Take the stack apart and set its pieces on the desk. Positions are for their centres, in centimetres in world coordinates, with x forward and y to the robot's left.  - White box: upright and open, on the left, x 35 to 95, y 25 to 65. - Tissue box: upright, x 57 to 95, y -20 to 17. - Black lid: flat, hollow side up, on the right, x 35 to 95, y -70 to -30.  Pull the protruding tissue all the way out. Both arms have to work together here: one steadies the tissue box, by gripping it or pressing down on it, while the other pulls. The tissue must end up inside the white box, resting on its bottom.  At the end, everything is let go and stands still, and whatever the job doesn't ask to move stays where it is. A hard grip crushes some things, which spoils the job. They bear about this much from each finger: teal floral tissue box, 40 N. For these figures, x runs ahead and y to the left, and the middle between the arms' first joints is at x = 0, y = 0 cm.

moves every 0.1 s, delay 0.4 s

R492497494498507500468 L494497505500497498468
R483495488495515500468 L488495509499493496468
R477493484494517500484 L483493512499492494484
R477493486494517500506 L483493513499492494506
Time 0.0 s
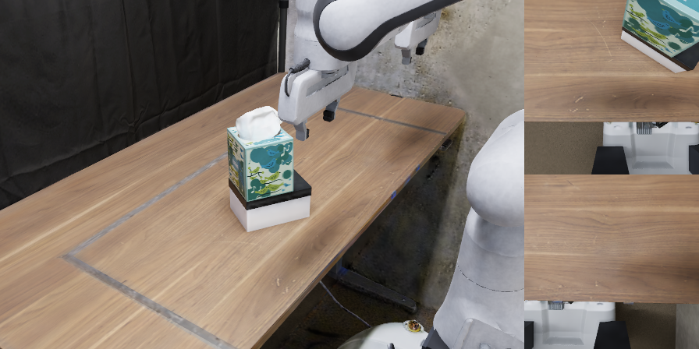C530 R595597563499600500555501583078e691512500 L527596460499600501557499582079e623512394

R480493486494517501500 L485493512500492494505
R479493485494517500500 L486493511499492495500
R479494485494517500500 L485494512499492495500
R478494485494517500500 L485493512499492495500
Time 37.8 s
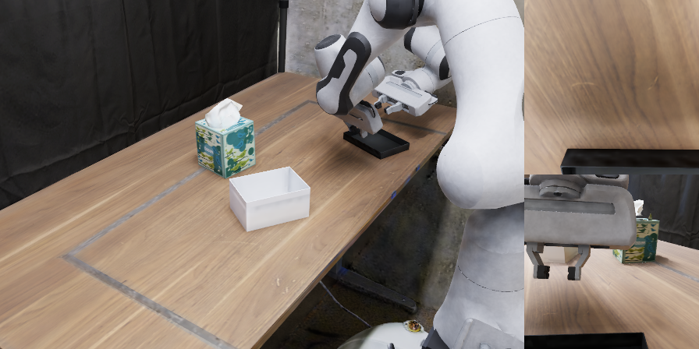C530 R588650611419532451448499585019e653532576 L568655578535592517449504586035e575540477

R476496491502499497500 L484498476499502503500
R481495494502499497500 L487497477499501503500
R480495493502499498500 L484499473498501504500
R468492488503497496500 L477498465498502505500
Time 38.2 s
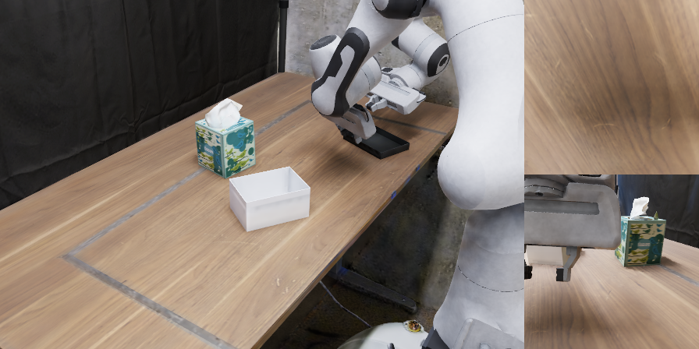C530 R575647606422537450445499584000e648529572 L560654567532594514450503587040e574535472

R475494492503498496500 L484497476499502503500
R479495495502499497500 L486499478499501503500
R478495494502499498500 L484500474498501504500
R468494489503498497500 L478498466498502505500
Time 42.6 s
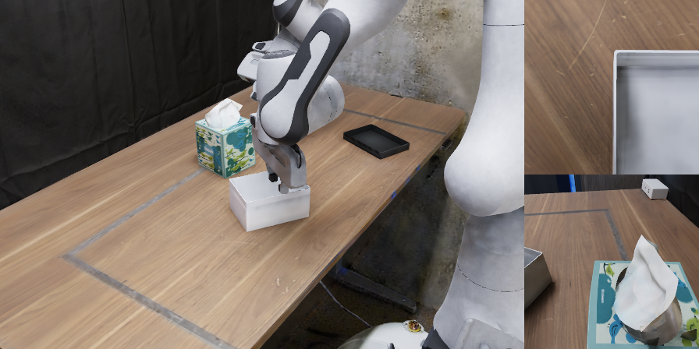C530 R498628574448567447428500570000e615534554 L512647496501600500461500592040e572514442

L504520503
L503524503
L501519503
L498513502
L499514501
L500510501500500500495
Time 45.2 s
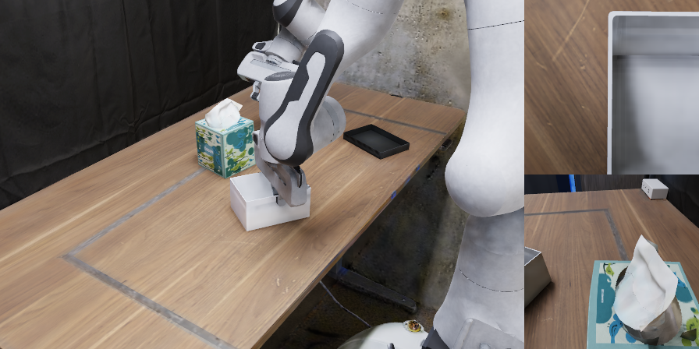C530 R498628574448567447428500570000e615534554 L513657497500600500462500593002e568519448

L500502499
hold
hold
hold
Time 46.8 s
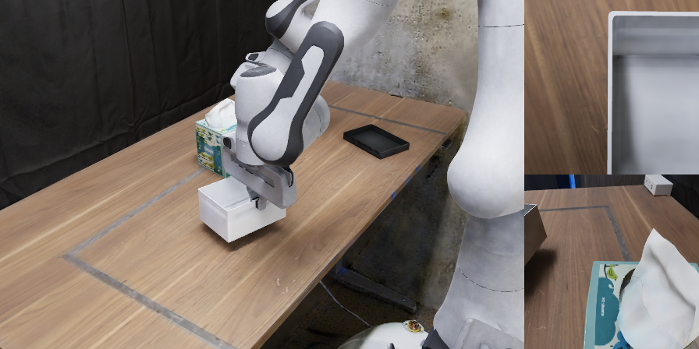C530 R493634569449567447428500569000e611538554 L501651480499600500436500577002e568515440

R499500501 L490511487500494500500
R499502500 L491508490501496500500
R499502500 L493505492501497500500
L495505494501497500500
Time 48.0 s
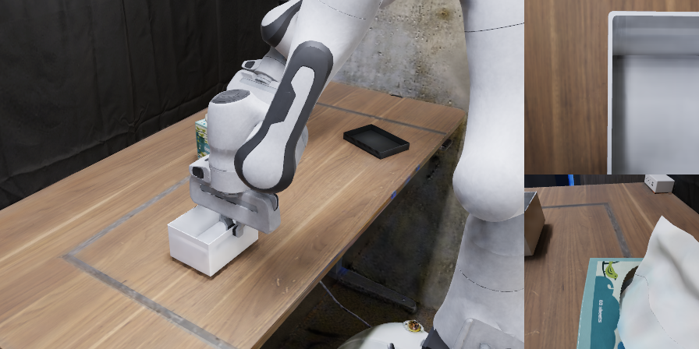C530 R491638566448567447428500570000e609541555 L490657464500600499419500559002e561519441

hold
hold
L500500501501499499533
L500500500501499499533
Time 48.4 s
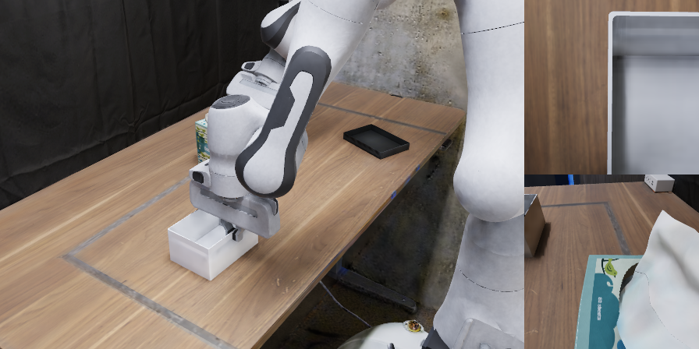C530 R491639566448567447428500570000e609542555 L489659464499600499419500559002e560520442

L500500500500500499524
hold
hold
hold
hold
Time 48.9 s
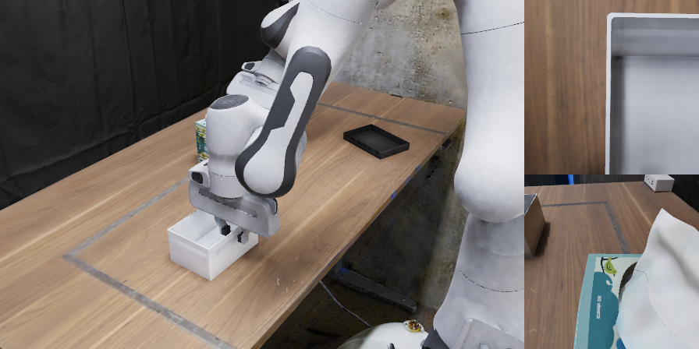C530 R491640567448567447428500570000e609542555 L489659464500600500419500558034e559520442

hold
hold
R500501499 L500485500
R500502499 L500470500
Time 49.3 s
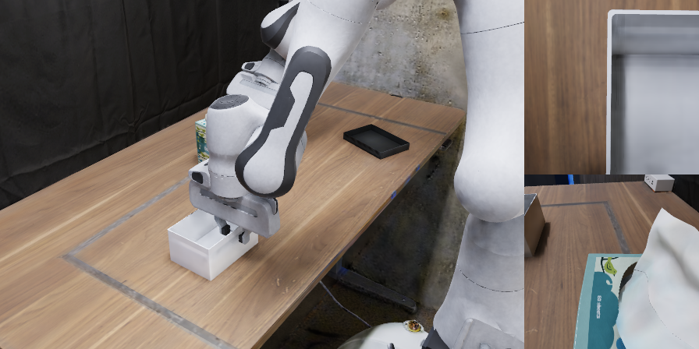C530 R491640567448567447428500570000e609542555 L490659464500600500419500558035e560519441

R500503500 L501468500
R500502500 L502472506501500500532
L500476513501501500532
L500474517501501499519
L498476519
L496482524501501499500
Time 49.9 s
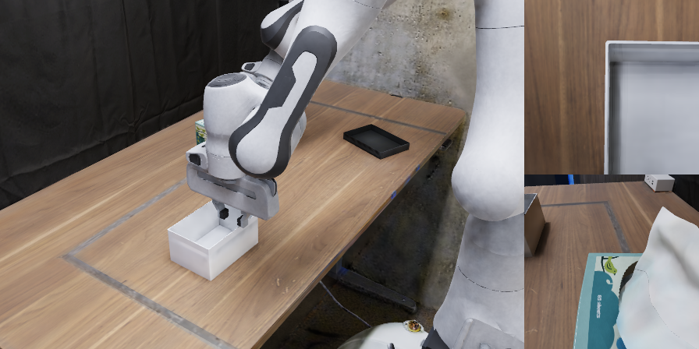C530 R491640567448567447428500570000e608542555 L489647465500600500419500558047e566515436

L497482532502502499500
L498489520
L498489517501500498500
L498487523501500498500
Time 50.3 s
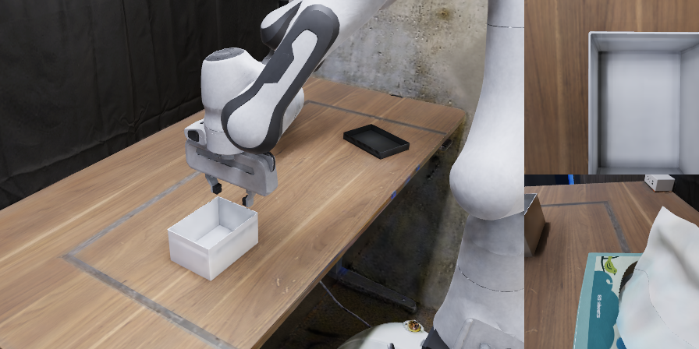C530 R491640567448567447428500570000e608542555 L488638472501600502420500559066e570512433

L496480534502501498500
L498489521
L498491517502501499500
L497488523502501499500
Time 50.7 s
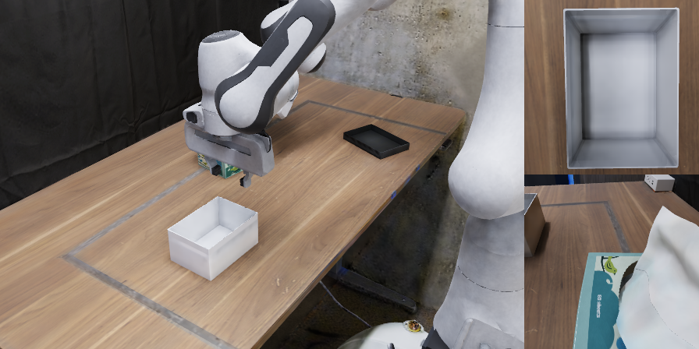C530 R491640567448567447428500570000e608542555 L487631483503600504420500561065e570513434

L496480534502501498500
L498489521
L497493519502501498500
L497491525503501498500
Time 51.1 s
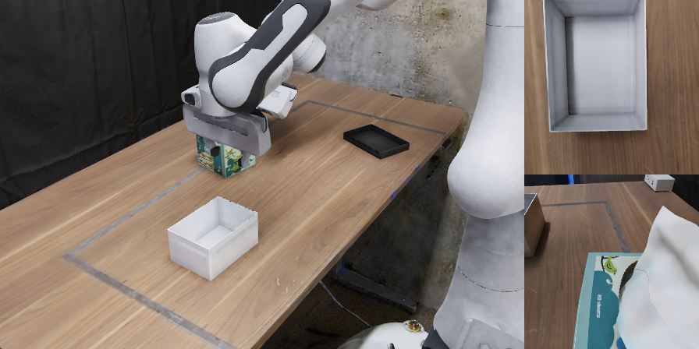C530 R491640567448567447428500570000e608542555 L486627491504600505421500562065e570513436

L496485536503502498500
L498492522
L498496520
L497495526502501498500
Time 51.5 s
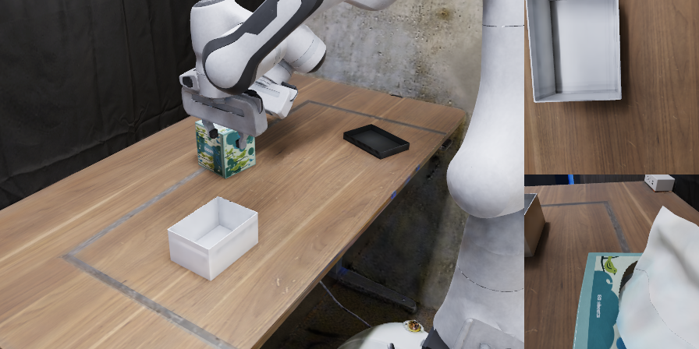C530 R491640567448567447428500570000e608542555 L485621501506600507422500562065e570514439

L496490539503502498500
L497495524
L496499521501500498500
L497499527502501498500
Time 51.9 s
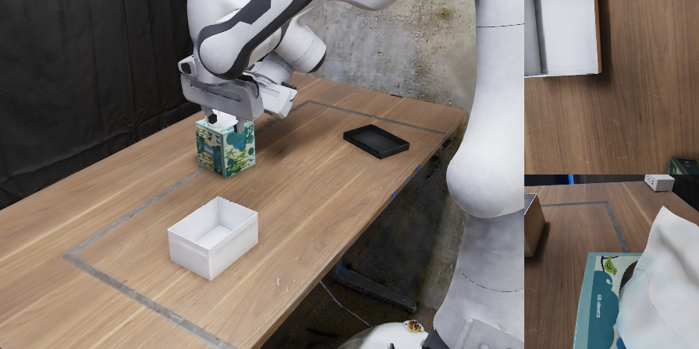C530 R491640567448567447428500570000e608542555 L484617511508599509423500564065e568516442

L496498540503502498500
L498500525
L496502521502500498500
L496502527502501498500
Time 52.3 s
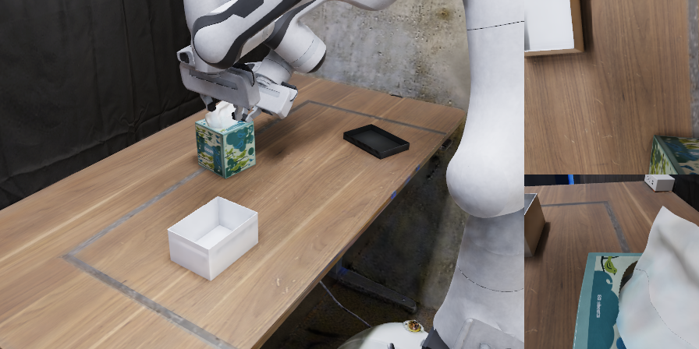C530 R491640567448567447428500570000e608542555 L482615522510599511424500565065e565520447

L496505539502502498500
L496509540502502498500
L495508536503501497500
L495507532503501497500
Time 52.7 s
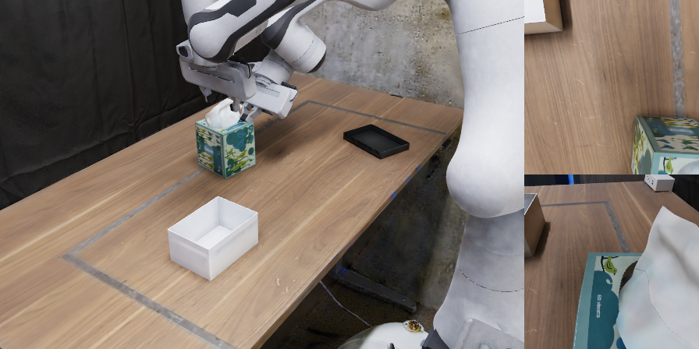C530 R491640567448567447428500570000e608542555 L481615535512598514425500566065e561526454

L496505521
L497505517
L499503517502501499500
L499504519
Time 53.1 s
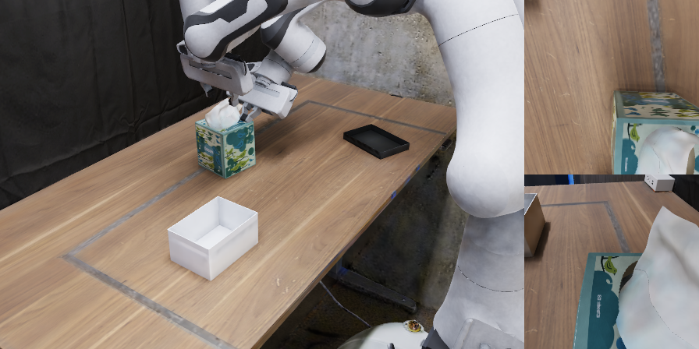C530 R491640567448567447428500570000e608542555 L479618548515598516427500568065e557534461

L498505515
L498503510501500498500
L499501509
L499502509
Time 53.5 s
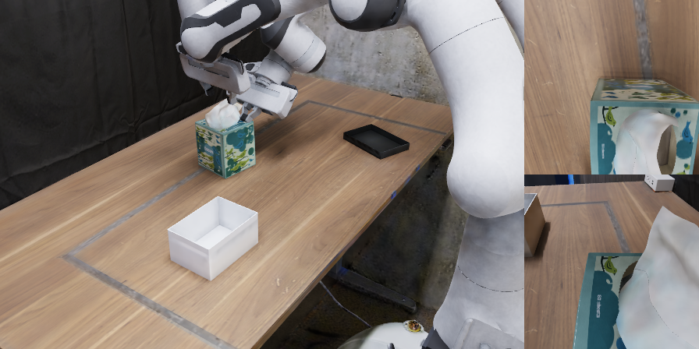C530 R491640567448567447428500570000e608542555 L478620556516597517427500569065e554541465

L499502509
L500502509502501499500
L499502508
L500501505
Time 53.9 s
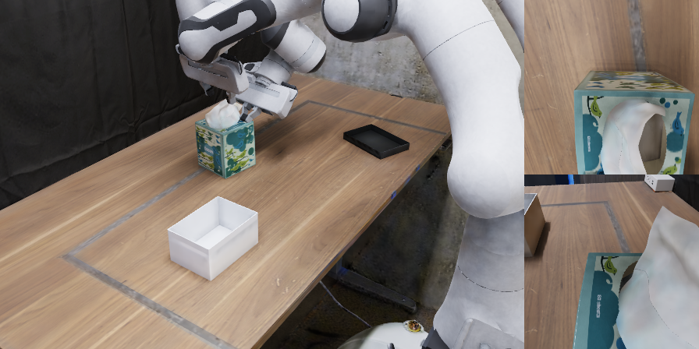C530 R491640567448567447428500570000e608542555 L477621559517597517427500569065e552545467

L500501502
hold
hold
R501502500 L502507502
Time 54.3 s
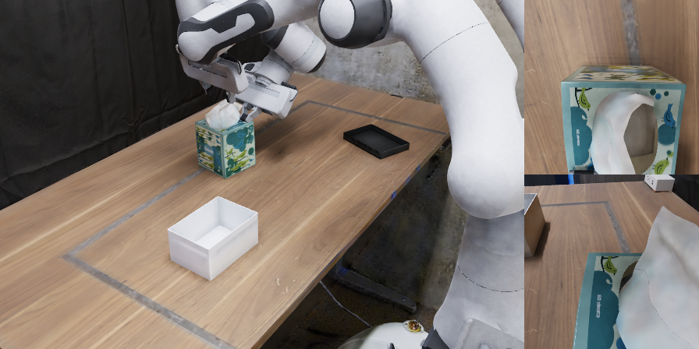C530 R491640567448567447428500570000e608542555 L477622562517597518428500569065e551548469

R501504500 L503515504
R501504500 L503520505
R501503500 L503516505
R501503500 L503510503
R501503500 L501505502
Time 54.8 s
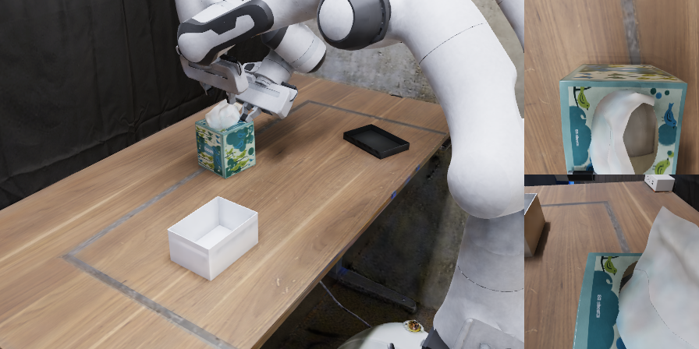C530 R491640567448567447428500570000e608542555 L477624563518597518428500569065e550549469

R501503500 L501506502
R501503500 L501506502
R501503500 L502507503
R501503500 L502508502
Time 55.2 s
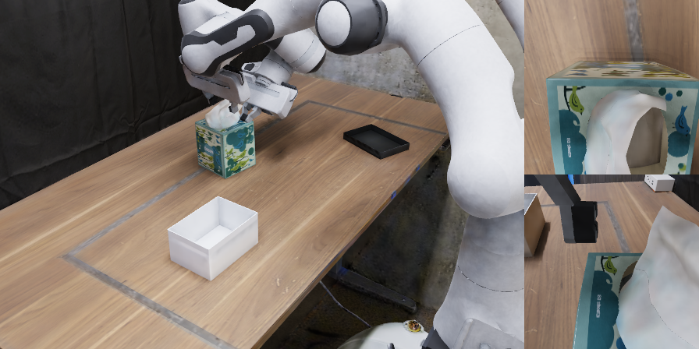C530 R491640567448567447428500570000e608542555 L479630564518597518428500569065e550551470

R501503500 L502508502
R501503500 L501506502
R501503500 L500503502
R501503500
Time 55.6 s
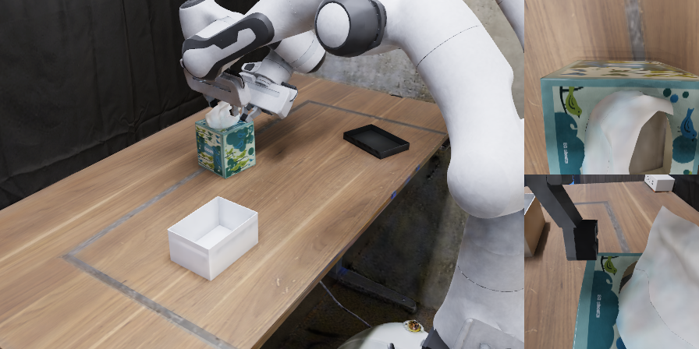C530 R491640567448567447428500570000e608542555 L479632564518597518428500569065e550552471

R501503500
R501503500
R501503500
R501503500
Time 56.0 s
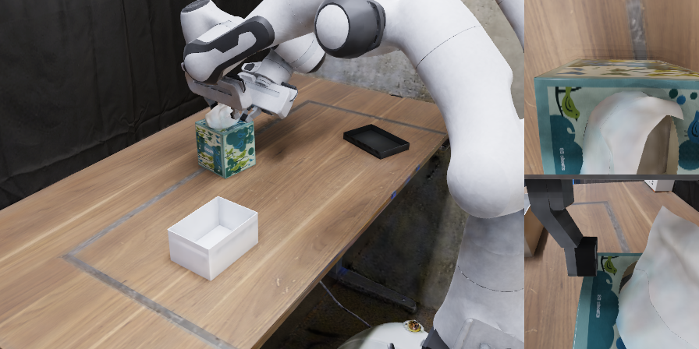C530 R491640567448567447428500570000e608542555 L479634565518597518428500569065e550552471

R501503500
R501503500
R501503500
R501503500
R501503500
R501503500
R501503500
R501503500 L500500500500500500495
R501503500 L500500500500500500495
R501503500 L500500500500500500491
R501503500 L500500500500500500491
R501503500 L500500500500500500491
R501503500 L500500500500500500491
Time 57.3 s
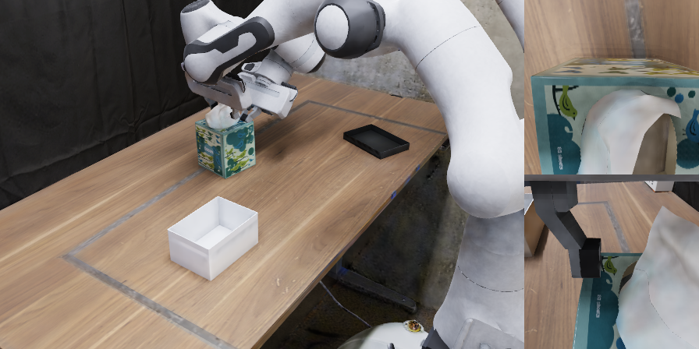C530 R491640567448567447428500570000e608542555 L479634565518597519428500569060e550553471

R501503500 L500500500500500500495
R501503500 L500500500500500500491
R501503500 L500500500500500500491
R501503500 L500500500500500500491
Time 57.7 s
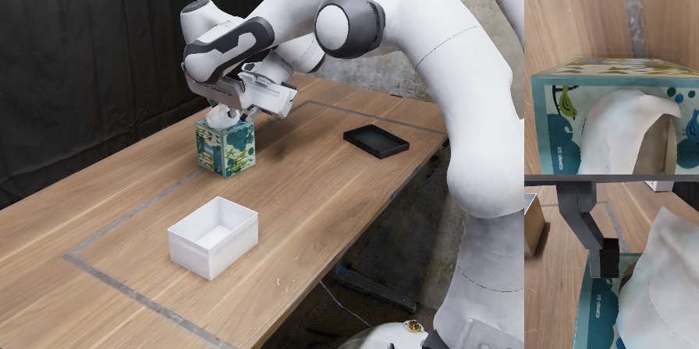C530 R491640567448567447428500570000e608542555 L479634565518597519428500569043e550553471

R501503500 L500500500500500500491
R501503500 L500500500500500500491
R501503500 L500500500500500500491
R501503500 L500500500500500500496
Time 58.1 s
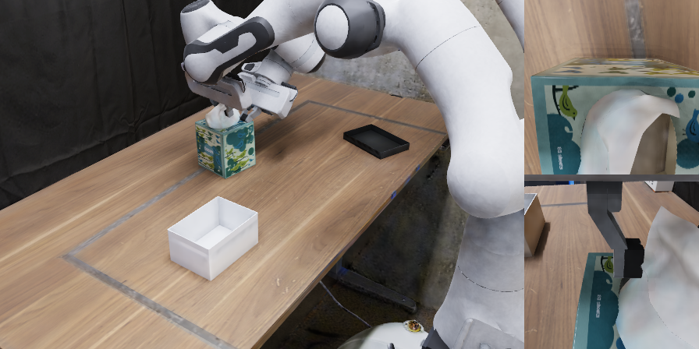C530 R491640567448567447428500570000e608542555 L479634565518597519428500569020e550553471

R501503500 L500500500500500500495
R501503500
R501503500
R501503500
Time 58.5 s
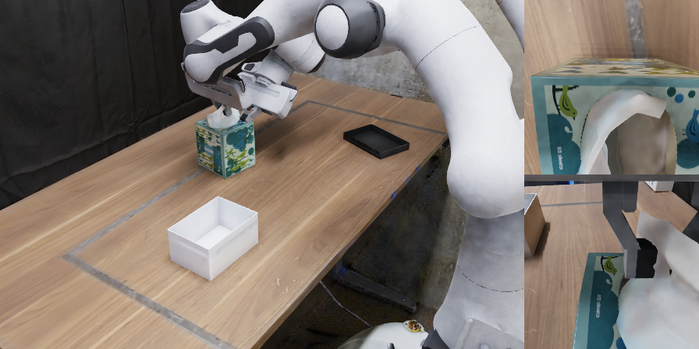C530 R491640567448567447428500570000e608542555 L479634565518597519428500569006e550553471

R501503500 L500500500500500500506
R501503500
R501503500 L500484500
R501503500 L500468500
R501503500 L501457499
R501503500 L501460497
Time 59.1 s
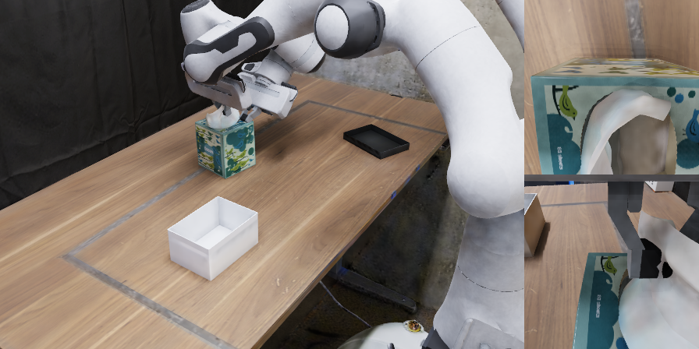C530 R491640567448567447428500570000e608542555 L479634565518597519428500569004e550552471

R501503500 L500466498
R501503500 L500465499
R501503500 L500462498
R501503500 L500462498
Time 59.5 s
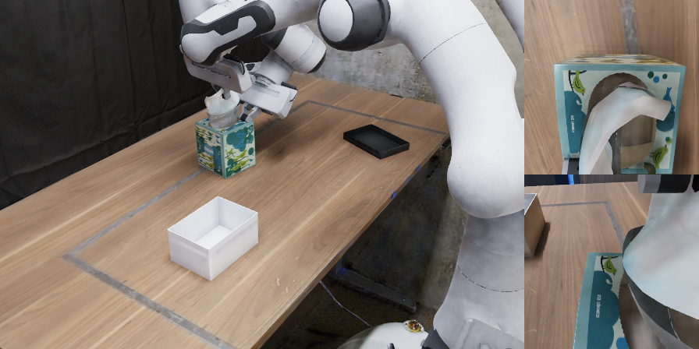C530 R491640567448567447428500570000e608542555 L479621565518596520428499570004e551548469

R501503500 L500479498
R501503500 L500495499
R501503500 L501505499
R501503500 L500502500
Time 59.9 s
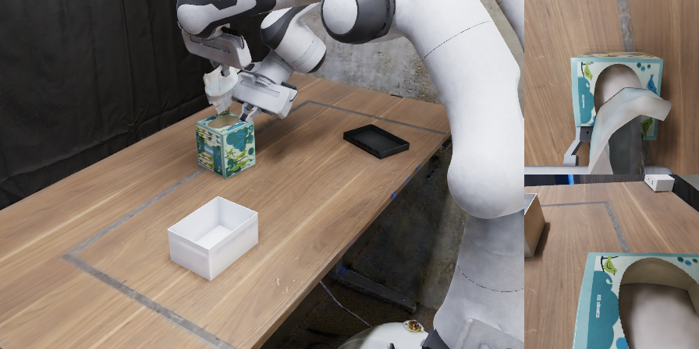C530 R491640567448567447428500570000e608542555 L479606565518596520428499570004e552545468

R501503500
R501503500
R501503500
R501503500
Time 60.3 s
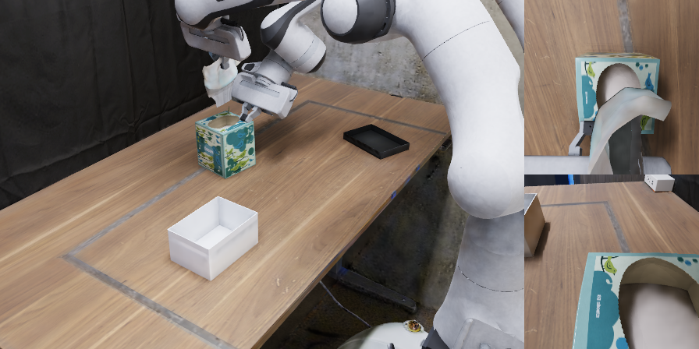C530 R491640567448567447428500570000e608542555 L479603565518596519428500569004e551545467

R501503500
R501503500
R501503500
R501503500
R501503500
R501499500 L501501485499498501500
R501495500 L501502470497497502500
R502491501 L501502461497497502500
R502491501 L502501477
R505486504 L501503479499498502500
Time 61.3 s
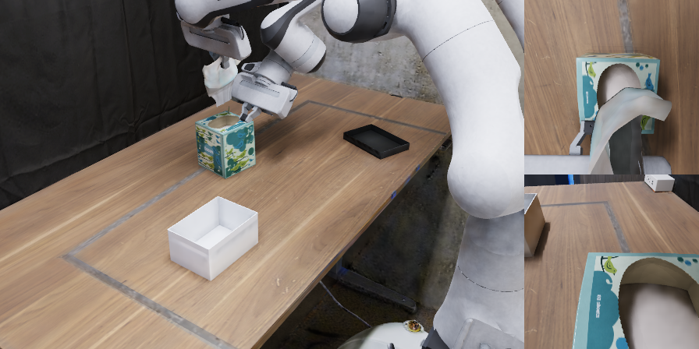C530 R491640567448567447428500570000e609542555 L479603563518597518427500569004e553542466

R508483507 L501504473498497502500
R511479509 L501502462498496503500
R508484505 L501500476
R508486504 L502503479499498502500
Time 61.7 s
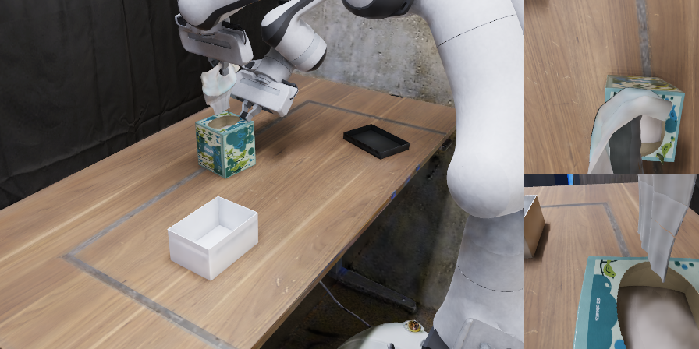C530 R491638567448567447428499570000e609541555 L479603552515598515425501566004e557533460

R508485506 L501506474497498501500
R511479510 L500505463497497502500
R509483507 L501500476
R508486506 L502503479499498502500
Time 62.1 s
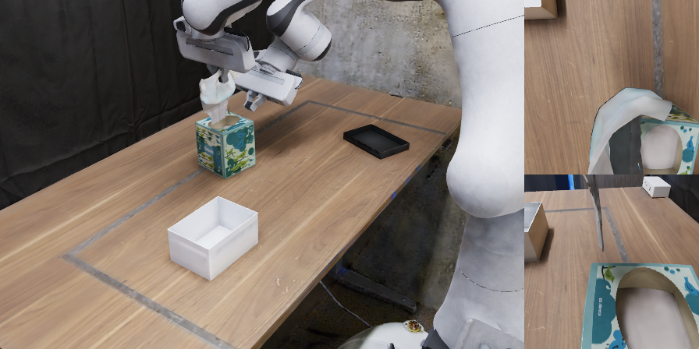C530 R494633570448567447428499570000e613537554 L480604540512598514422501563004e561526454

R509485506 L501506474498498502500
R512479510 L500506463498497502500
R509484506 L501501476
R504494501 L501503479499499502500
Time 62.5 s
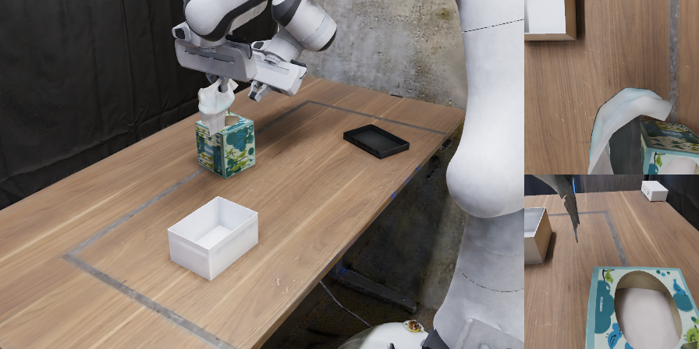C530 R497627573448567447428499570000e616534554 L480605528510599511420501560004e564521449

R500500498 L500507475498498502500
R500498500 L501509463498497502500
R501495501 L501503476
R501497500 L501504479499499502500
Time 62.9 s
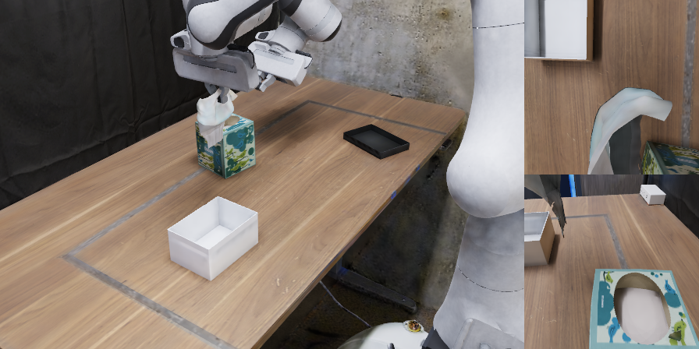C530 R500622576448567447428499570000e618531554 L480606517508599508418501557004e567517443

L500507476498498502500
L500510464498497502500
L501504477
L501504480499499502500
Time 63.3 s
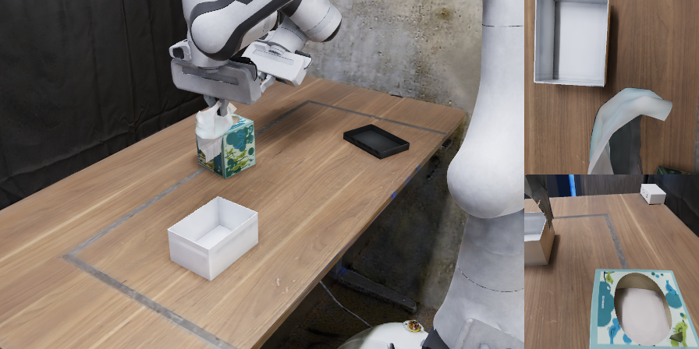C530 R500622576448567447428499570000e618531554 L481609505505600506416501554004e570514438

L500507475
L500510466498498502500
L500506476
L500504485
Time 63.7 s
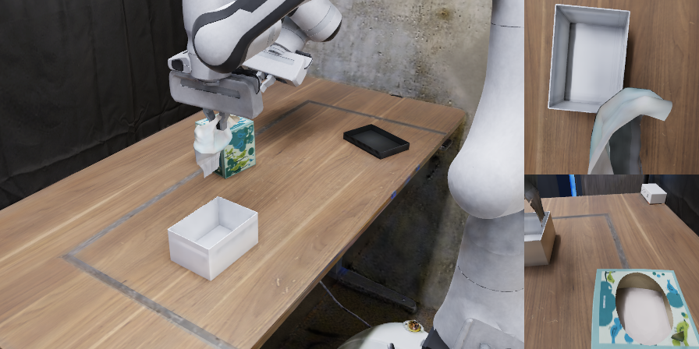C530 R500622576448567447428500570000e618531554 L481612493503600504414501552004e572511433

L500504487499499501500
L499504483
L500503486
L500502491500500501500
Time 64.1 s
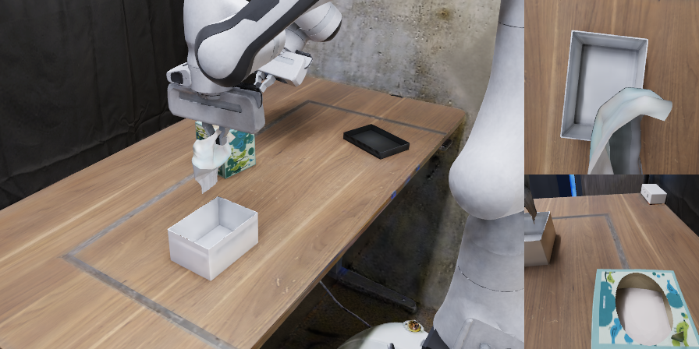C530 R500622576448567447428500570000e618531554 L482615483502600502413501550004e574510429

L499503492
L499501493
L499501493500499501500
L499501493
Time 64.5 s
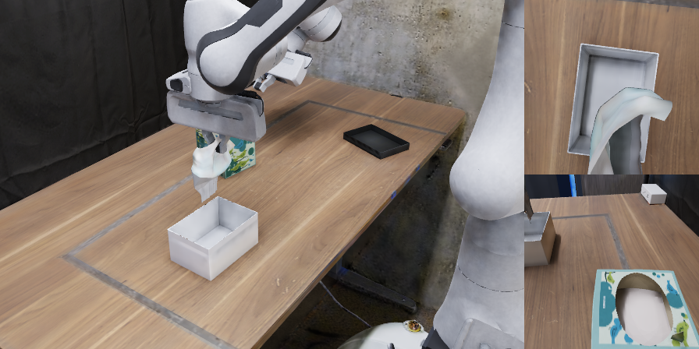C530 R500622576448567447428500570000e618531554 L482617476501600501413501549004e575510427

L499502494
L499501497
hold
hold
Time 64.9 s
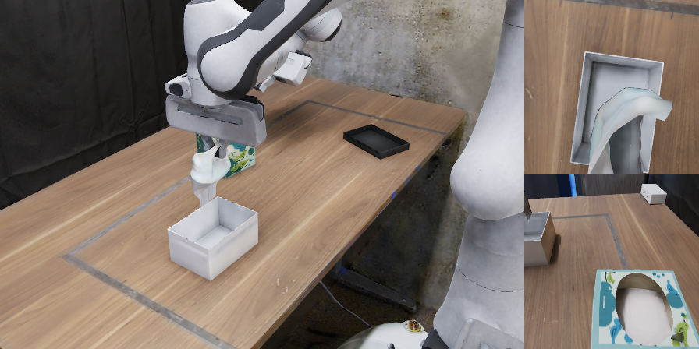C530 R500622576448567447428500570000e618531554 L482617474501600501412500548004e575509426

hold
hold
hold
hold
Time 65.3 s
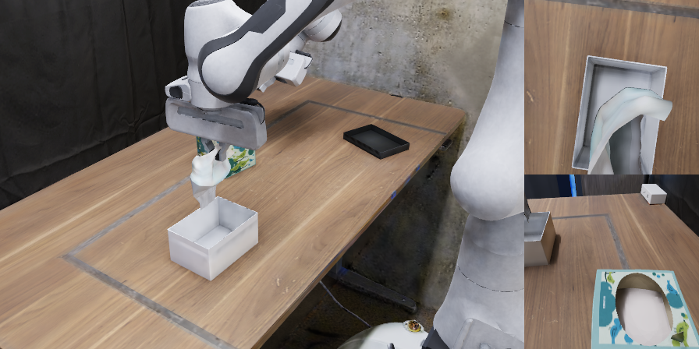C530 R500622576448567447428500570000e618531554 L482618473500600501412500548004e574510427

L500515500500500501500
L500530500501500503500
L500533500502500503500
L499531501503500502500
L499529500503500502500
L499529500502500502500
L500531501503500505500
L499526502505500506500
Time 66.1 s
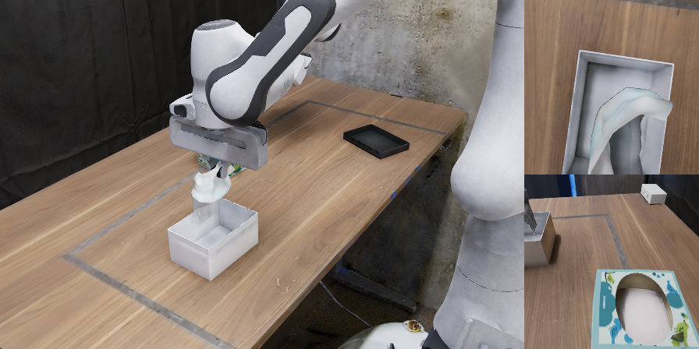C530 R500622576448567447428500570000e618531554 L482629473497600502412496548004e571511431

L500523499505500505500
L500519499505500506500
L498513502506500507500
L501511500504500505500
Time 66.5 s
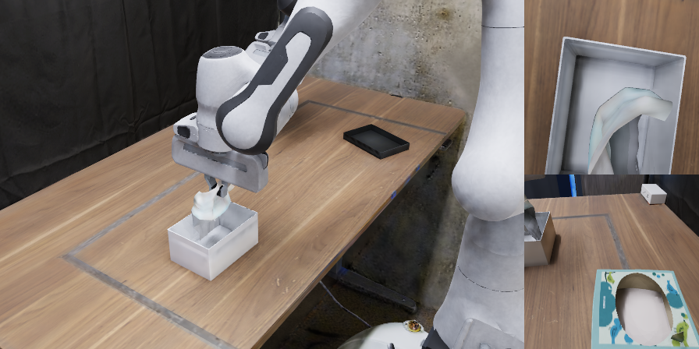C530 R500622576448567447428500570000e618531554 L482639473492599506413490548004e567514435

L501512499503500504500
L498508501503500504500
L500511500504500504500
L500509499502500503500
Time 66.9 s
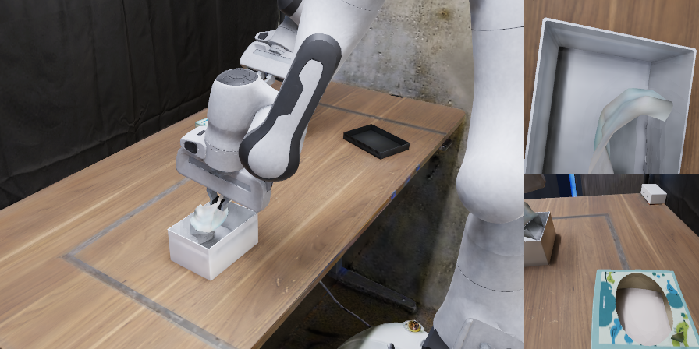C530 R500622576448567447428500570000e618531554 L482647473483598513414479547004e563516437

L500506501502500503500
L500506500502500503500
L500508499503500503500
L500509499503500503500
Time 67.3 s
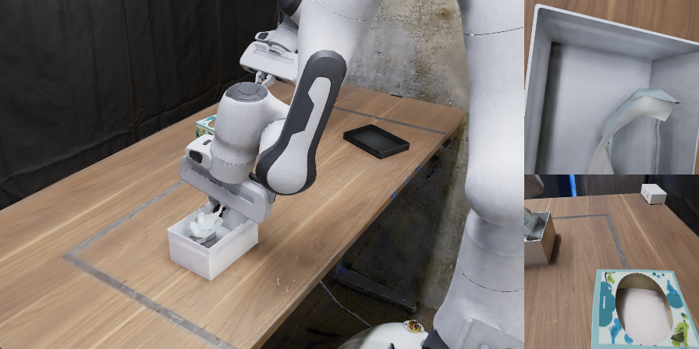C530 R500622576448567447428500570000e618531554 L481650473478596517416472546004e559518437

L500505500
L500503500
hold
hold
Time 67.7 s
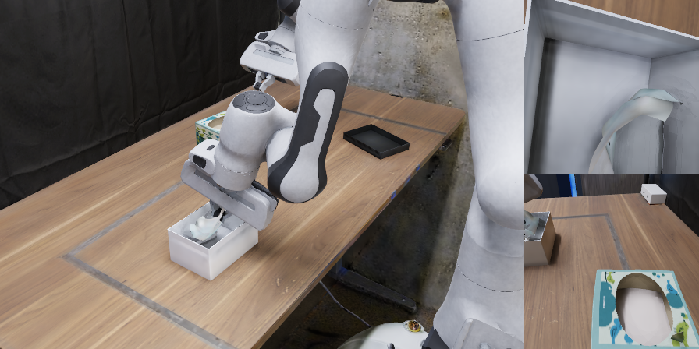C530 R500622576448567447428500570000e618531554 L481653473474594520417467546004e555520435

hold
hold
hold
hold
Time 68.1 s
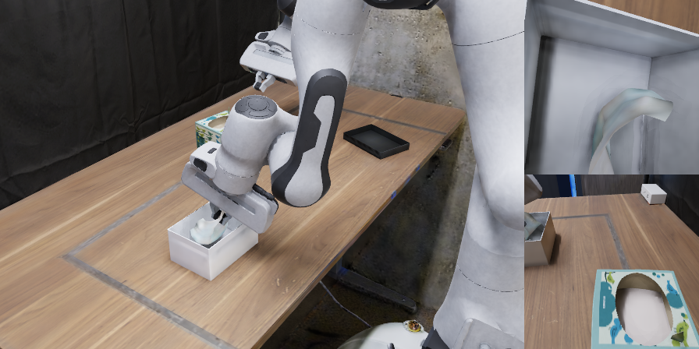C530 R500622576448567447428500570000e618531554 L481654473473594521418466545004e553521434

hold
hold
hold
L500500500500500500521
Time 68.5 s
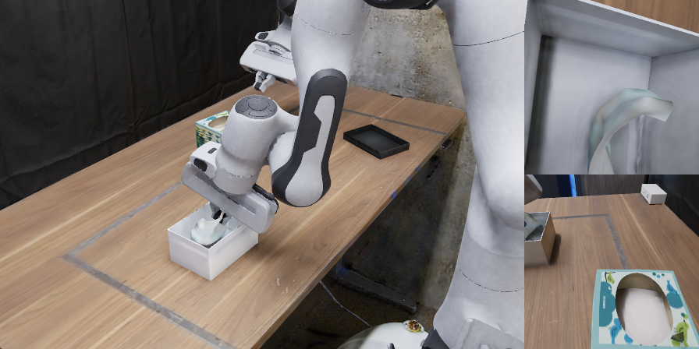C530 R500622576448567447428500570000e618531554 L481654473473594521418466545004e553521434

L500500500500500500521
L500500500500500500514
hold
hold
hold
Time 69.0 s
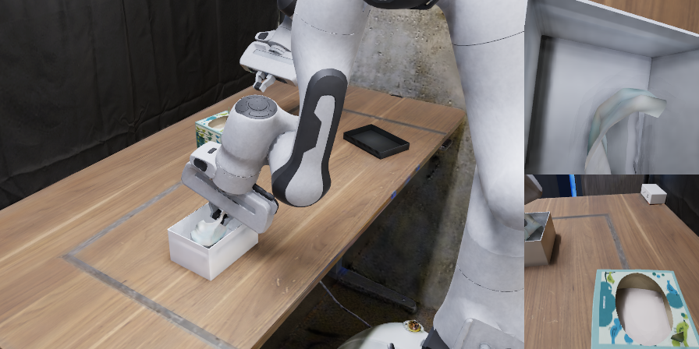C530 R500622576448567447428500570000e618531554 L481654473473594521418466545018e553521434

hold
hold
hold
hold
